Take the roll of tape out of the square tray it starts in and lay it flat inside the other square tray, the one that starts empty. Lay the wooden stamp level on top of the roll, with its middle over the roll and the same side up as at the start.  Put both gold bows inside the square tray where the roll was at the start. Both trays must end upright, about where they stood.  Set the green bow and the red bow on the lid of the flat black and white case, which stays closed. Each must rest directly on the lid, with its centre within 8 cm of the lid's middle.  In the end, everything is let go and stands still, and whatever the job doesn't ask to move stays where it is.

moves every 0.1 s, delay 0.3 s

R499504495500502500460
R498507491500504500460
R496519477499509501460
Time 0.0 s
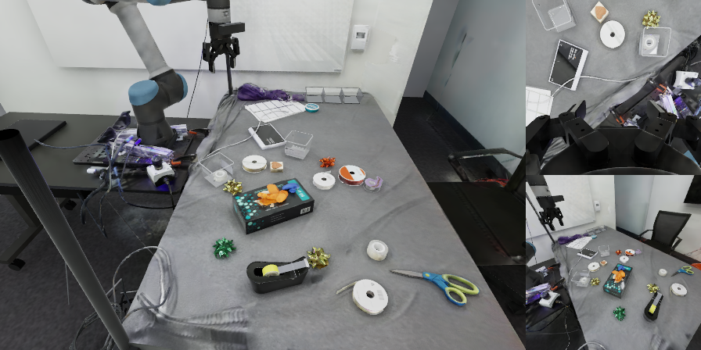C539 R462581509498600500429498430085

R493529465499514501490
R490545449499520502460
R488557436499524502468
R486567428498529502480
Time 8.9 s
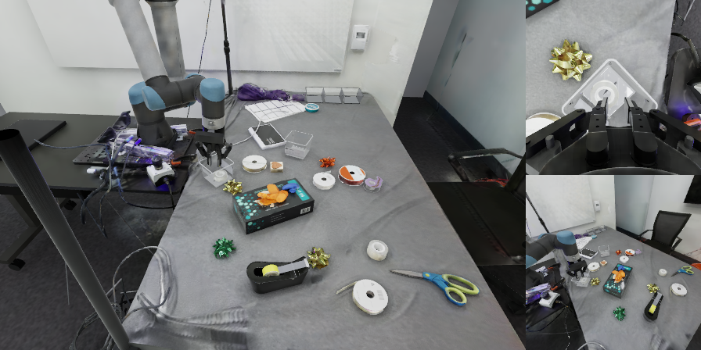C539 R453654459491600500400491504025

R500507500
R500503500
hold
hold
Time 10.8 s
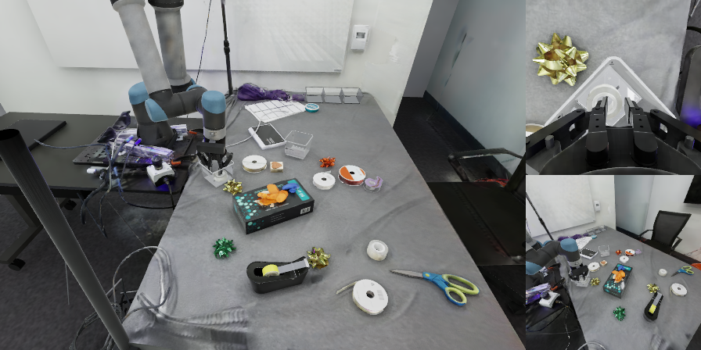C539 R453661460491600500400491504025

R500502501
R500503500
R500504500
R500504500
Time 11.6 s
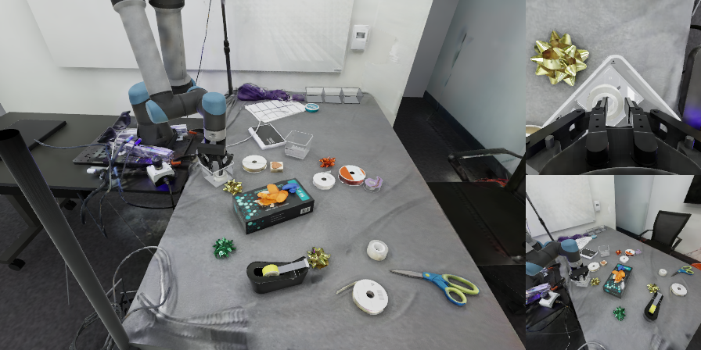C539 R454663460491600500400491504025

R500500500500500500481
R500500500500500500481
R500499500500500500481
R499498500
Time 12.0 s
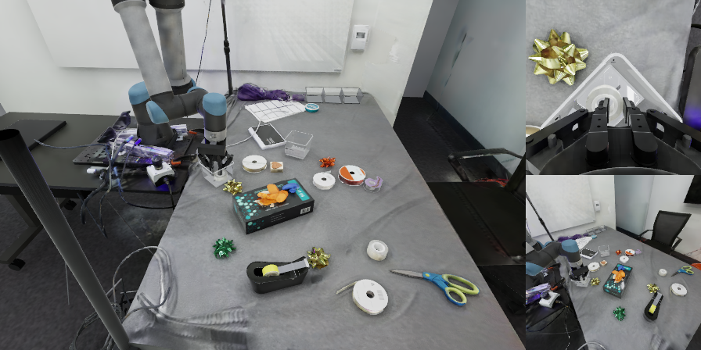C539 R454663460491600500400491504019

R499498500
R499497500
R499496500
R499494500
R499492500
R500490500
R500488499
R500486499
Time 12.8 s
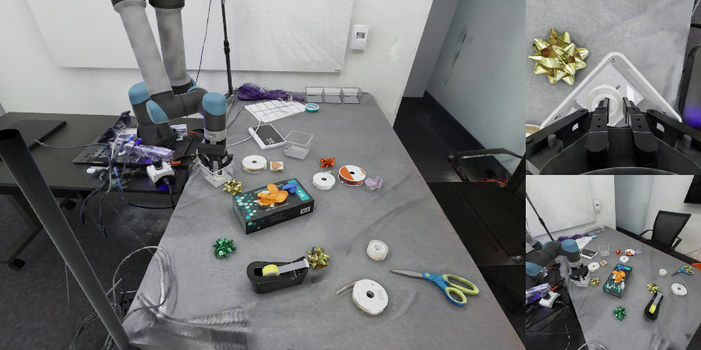C539 R453662460491600500401491504019

R501484498
R501486498
R501489498
R501492498
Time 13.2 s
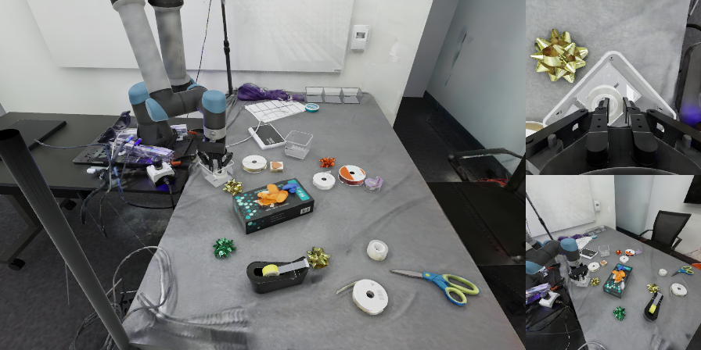C539 R453660461491600501401490504019

R501494498
R501496498
R501497498
R501498498
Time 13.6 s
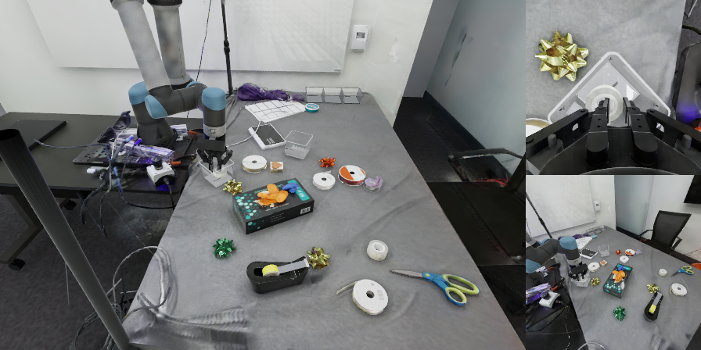C539 R453658461491600501401491504019

hold
hold
hold
hold
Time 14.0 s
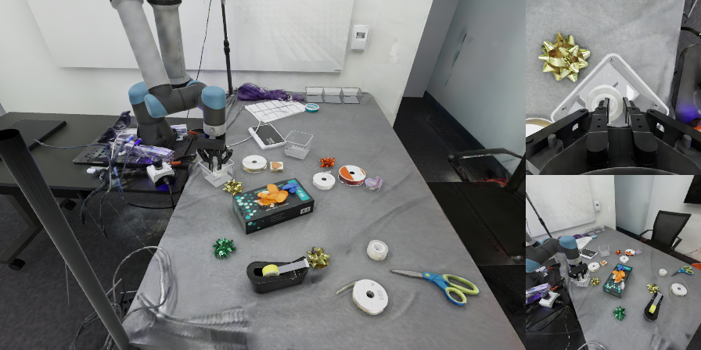C539 R454657460491600500400491504019

hold
R499495500
R499489500
R499472500
R499457500
R500441500
R500431500
R508435505
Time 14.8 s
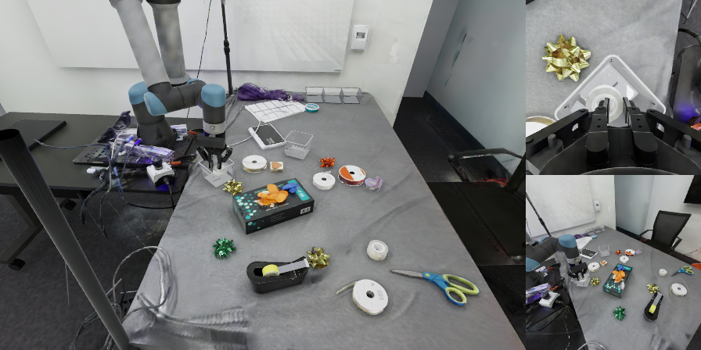C539 R454653460491600500400491504019

R516443510500499500490
R536458521500497501490
R554472530500495501490
R571483539500492502490
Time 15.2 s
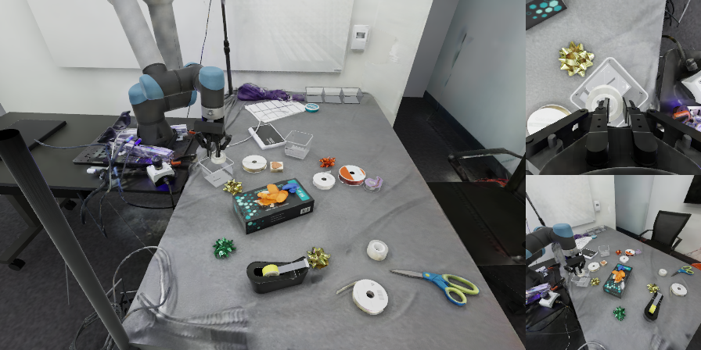C539 R454638460491600500400491504019

R582491546500490502490
R589497550500489502490
R592500553500488503490
R594501554500487503490
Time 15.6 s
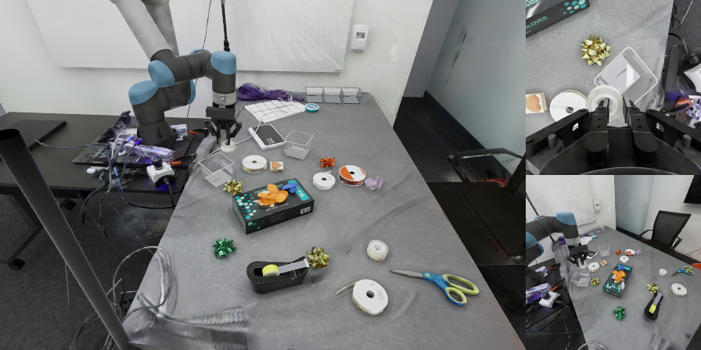C539 R468631467490600500400490499018

R595502554500486503490
R595502554500486503490
R596503554500486503490
R595505554500486503490
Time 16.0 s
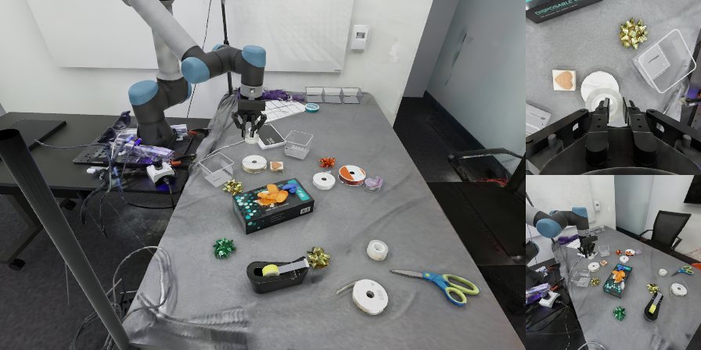C539 R490630480488599498401488489018

R594508554500487503490
R585515549500488503490
R575522544499490503490
R556525534499492503490
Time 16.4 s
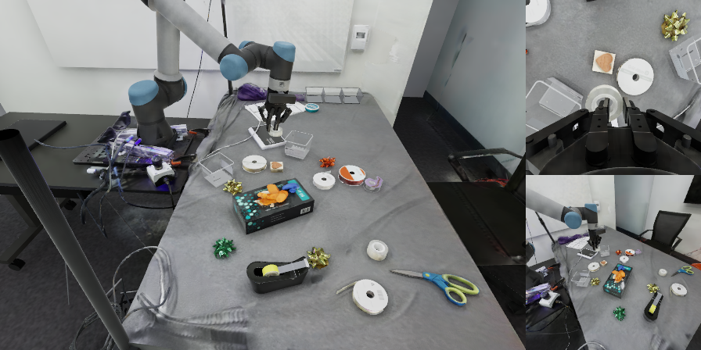C539 R516631494487599497404486476018

R540525525499494502490
R525520516500496502490
R514514509
R507509505
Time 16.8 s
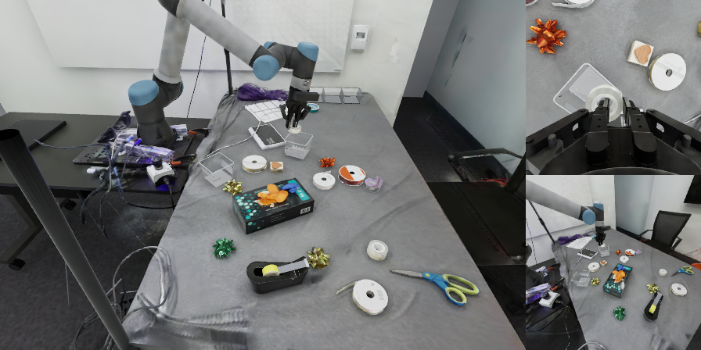C539 R531635503485599495406484469018

R503506503
R501505502
R500504502
R499502501
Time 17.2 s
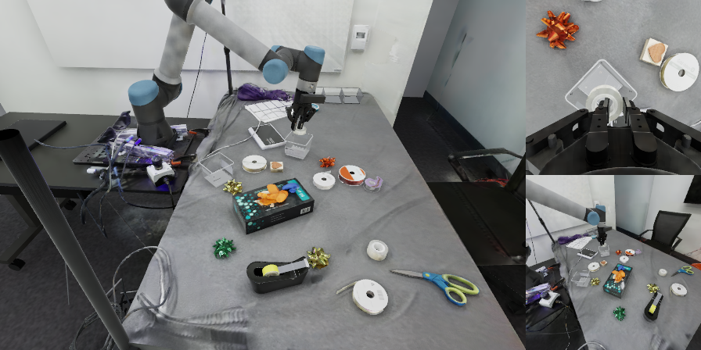C539 R533637504485599495407484468018

hold
hold
hold
hold
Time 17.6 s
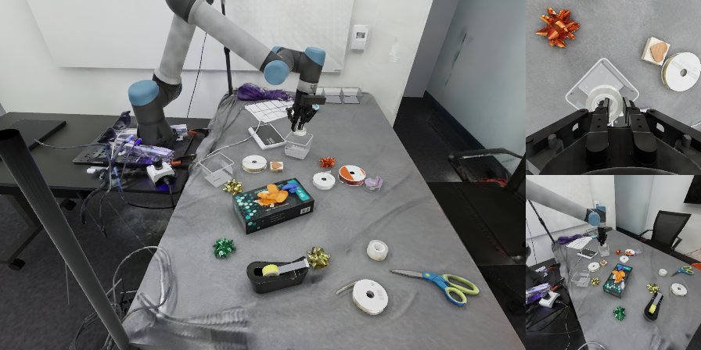C539 R534638505484599495407483468018

R500504499
R500509499
R500523499
R500536499
R500549499
R500558499
R500556499
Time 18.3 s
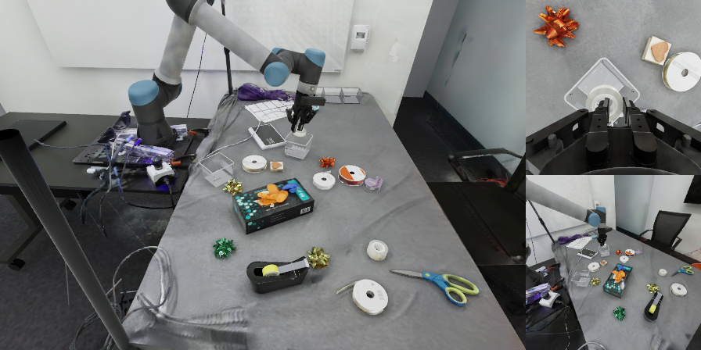C539 R534641505484599495407483468018

R499550499
R499539499
R499530499
R499520499
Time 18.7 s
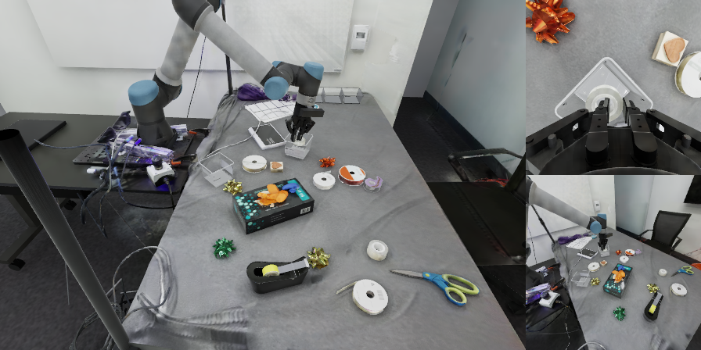C539 R534654505484599495407483468018

R500513499
R500508499500500500514
R500506499500500500506
R500505499500500500506
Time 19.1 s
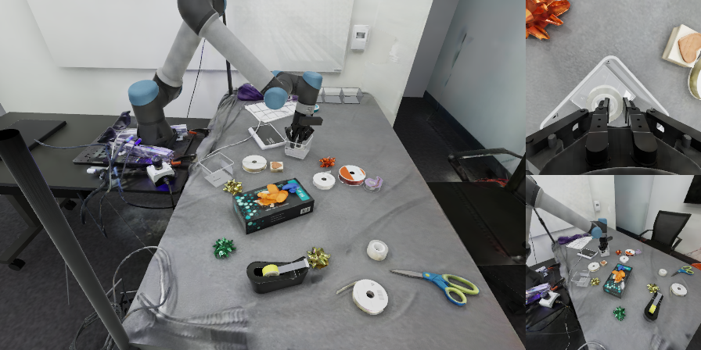C539 R533661505484599495407483468018

R500504499500500500506
R500503499
R500503499
R500502499
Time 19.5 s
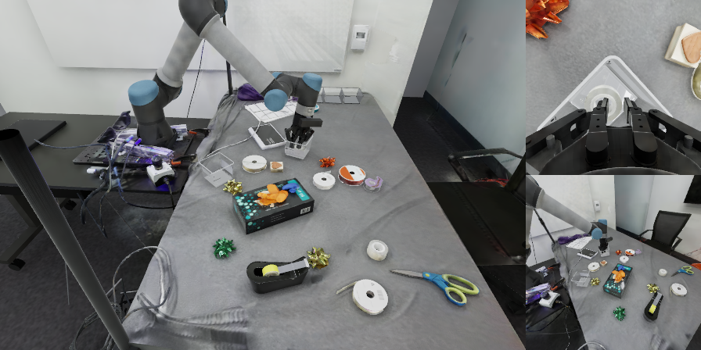C539 R534662505484599495407483467026

R499502499
hold
hold
hold
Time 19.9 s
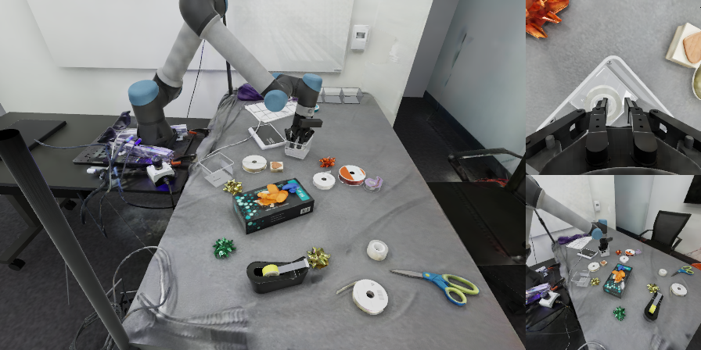C539 R534662505484599495407483467024

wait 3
R501494500
R501489500
R501473500
R501457500
R503444499
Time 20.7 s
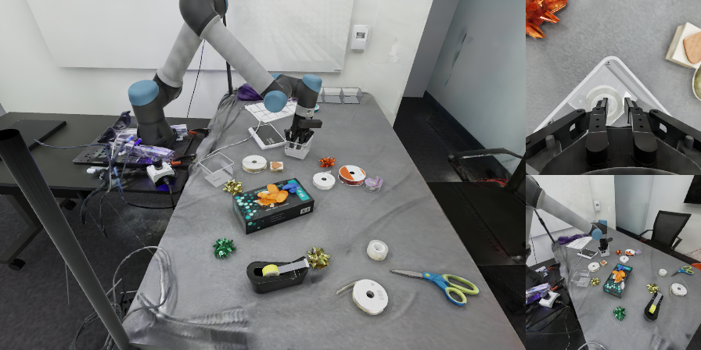C539 R533662504484599495407483467024

R504435498
R515440491500499497500
R525447484500498496500
R544461472501496494540
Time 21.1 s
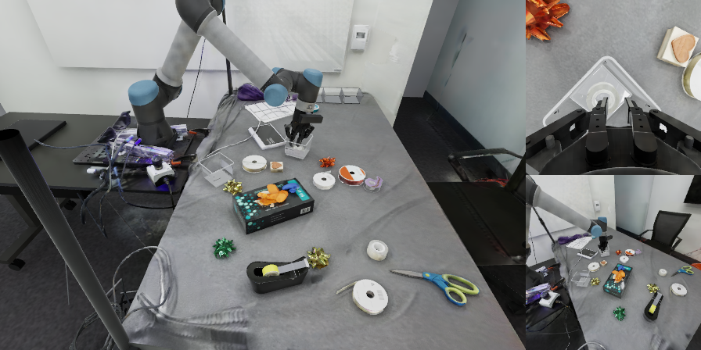C539 R533654504483598495407483467024

R559473462502495492540
R571488454503494491540
R578500449503493490540
R572513453504493490540
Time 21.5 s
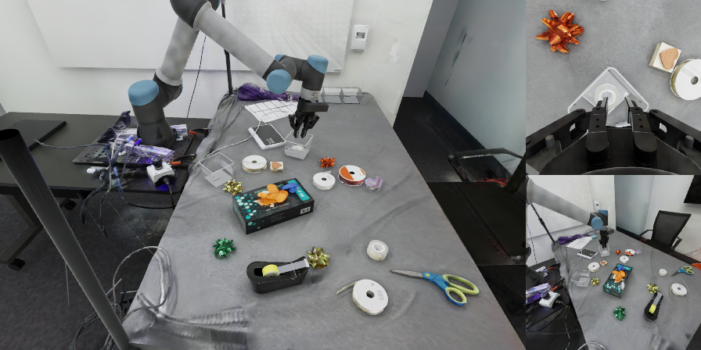C539 R540643500487599496407486465024

R565522458504493491533
R549523468503494492521
R536522477502495494521
R523515486501497496510
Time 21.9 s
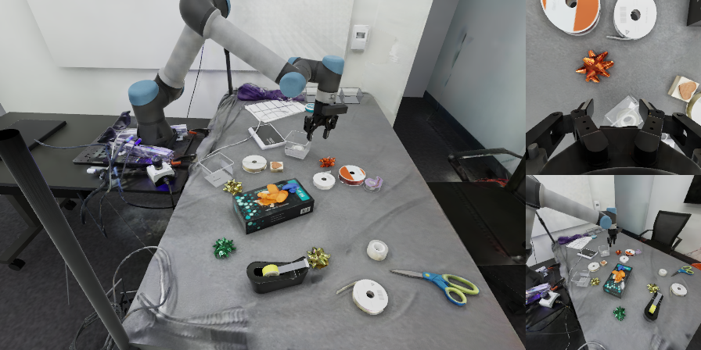C539 R558643489494600498409494460064

R514509492501498497500
R508505496
R505502498
R503500499
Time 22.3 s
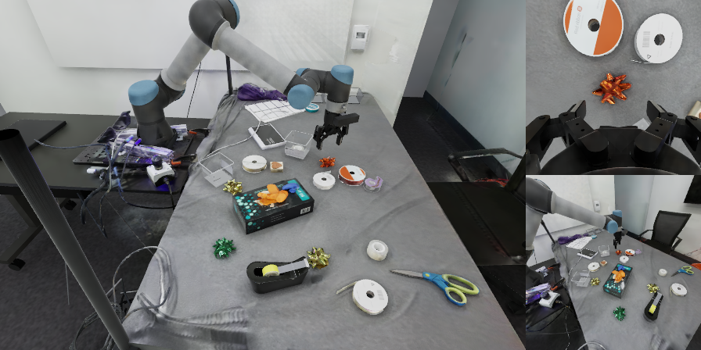C539 R566649483499600500410499456085

R502499499
R502499500
hold
hold
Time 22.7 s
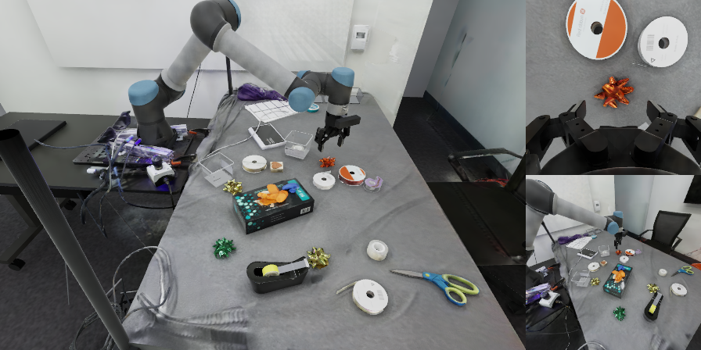C539 R566649483500600500410500456085

hold
hold
hold
R499505501
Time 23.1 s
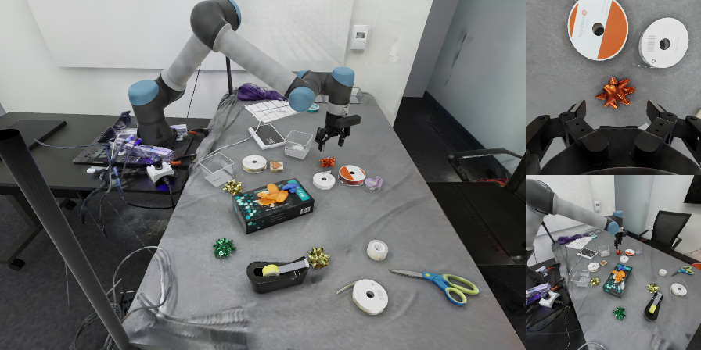C539 R567649483500600500410500456085

R499511501
R499526502
R498539503
R498545503
R498546503
R498539503
R498532503
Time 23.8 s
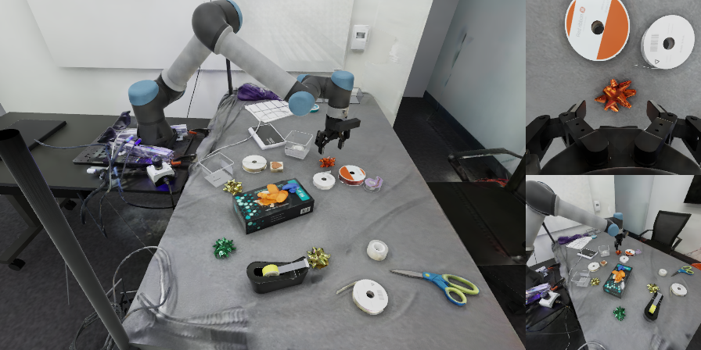C539 R567655483501600500410501456085

R498521503500500501460
R498514503500500501460
R498508503500500501460
R498505503
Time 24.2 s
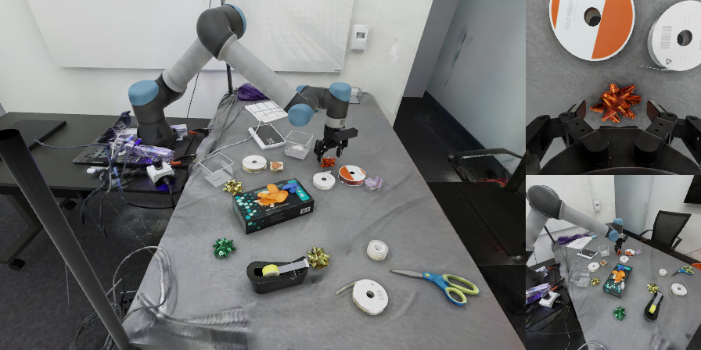C539 R567664483501600500410501456085

R499503502500500500466
R499502502500500500481
R499502502500500500493
R499502502500500500493
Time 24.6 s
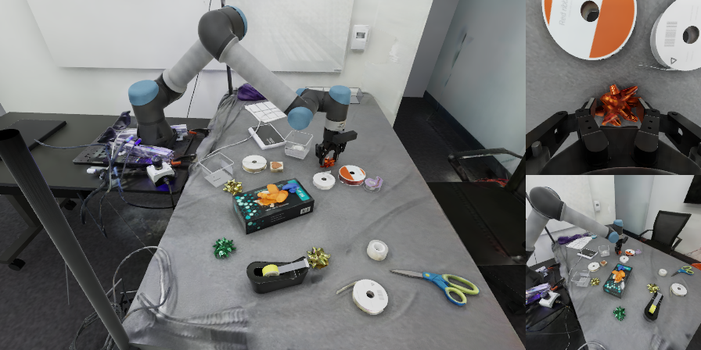C539 R567665483500600500410500456045

hold
hold
hold
hold
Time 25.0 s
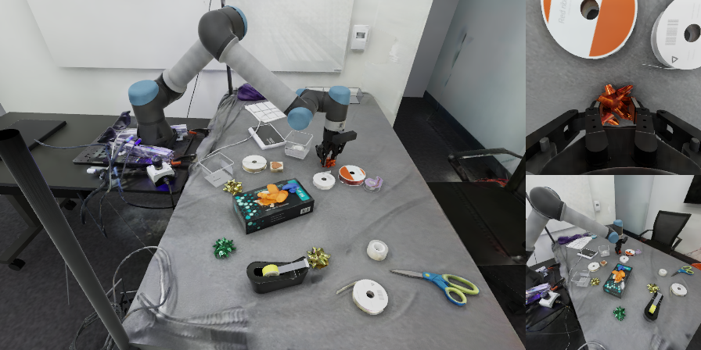C539 R567666484500600500410500456037

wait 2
R500493499500500500462
R500487499500500500462
R500468499500500500462
R501449499
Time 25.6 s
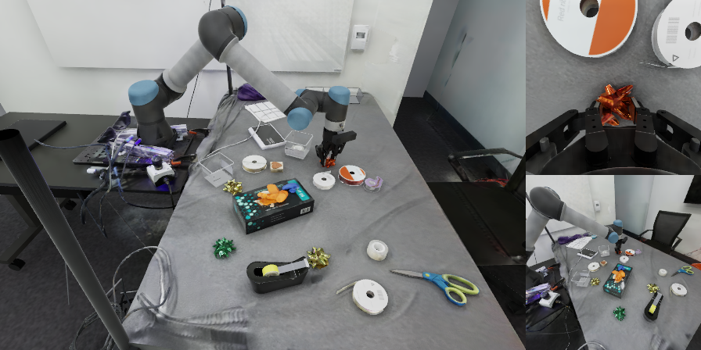C539 R566666484500600500410500456038

R495430504500499500469
R489417508500499499469
R471418522500498499469
R455422534499497499490
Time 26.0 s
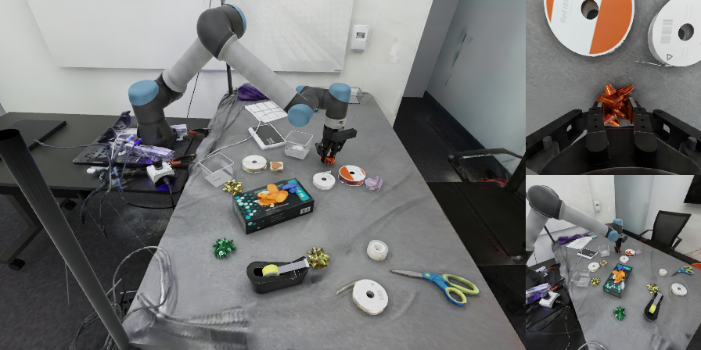C539 R566658484499600501410500456031

R437437547499496499490
R425451557500495499490
R417466562500494499490
R413477566500494499490
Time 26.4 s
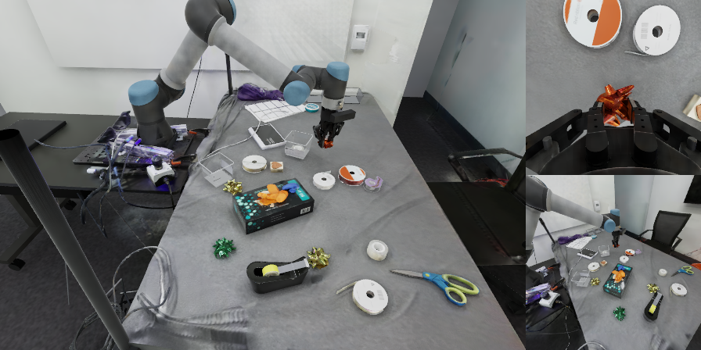C539 R558642490499600500411500455031

R411488567500494499490
R410497568500494499490
R412511566500494499490
R415523563500495499490
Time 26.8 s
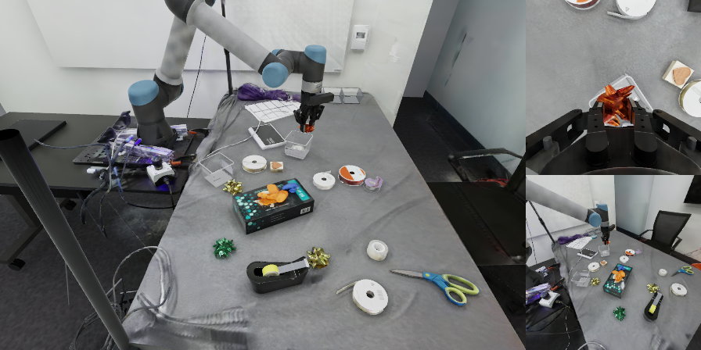C539 R538635505499600500413499451030

R430538552500495499490
R444550542500496499490
R463553528
R478553517
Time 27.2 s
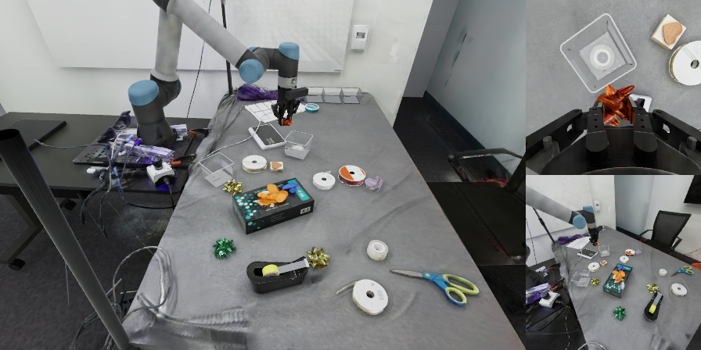C539 R515641521499600500416499446030

R488547509
R495540504
R498531502
R500524501
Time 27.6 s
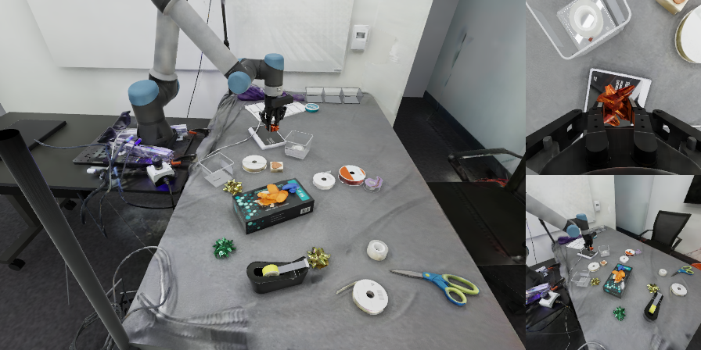C539 R508654526499600500417500445030

R500515501500500499540
R500509501500500499540
R500504501500500499540
R501502500500500500540
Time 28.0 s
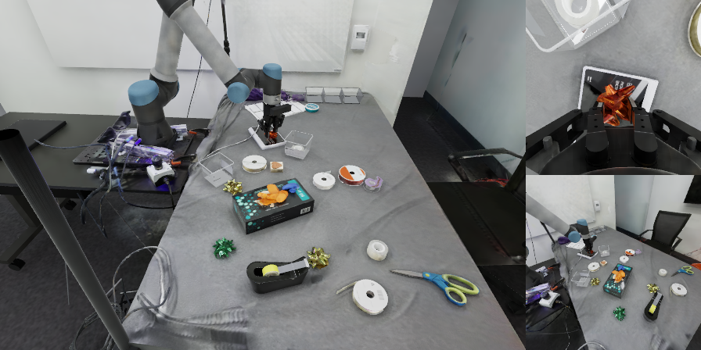C539 R508660527500600500417500445030

R501500500500500500540
R501500500500500500533
R501499500500500500518
R501499500500500500515
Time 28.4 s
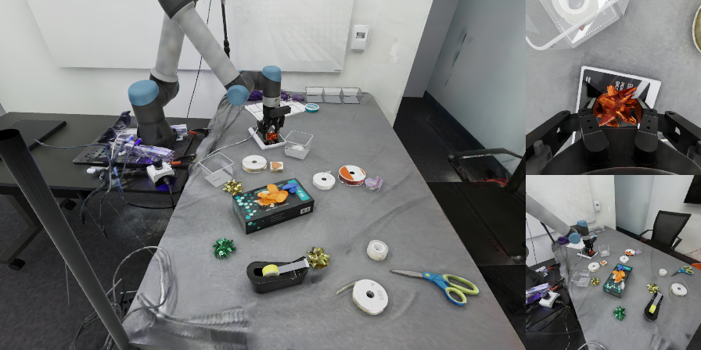C539 R507661527500600500417500445067

R501499500500500500510
hold
hold
hold
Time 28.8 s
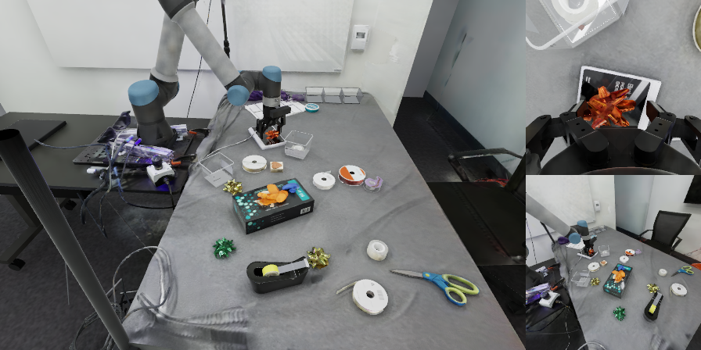C539 R508661527500600500417500445085

hold
R500493500
R500487500
R501470495500496500500
R501455489500493499500
R503447468500482499500
R505443448500473499500
